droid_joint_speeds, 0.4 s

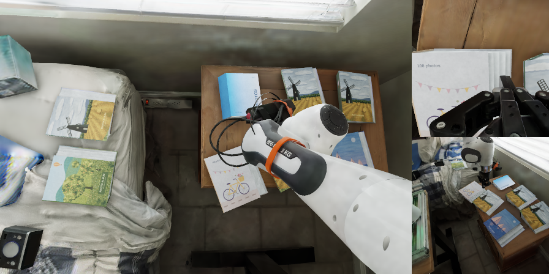R joints 18 37 -8 -124 43 154 137, 510 93 35, -6 21 -98, 26 -94 -22, 0. Camera 427 323 876, 15 -9 -98, -5 -100 8

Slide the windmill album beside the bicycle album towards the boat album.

[-0.09, 0.14, 0.10, 0.07, 0.02, 0.09, -0.04, 1.00]
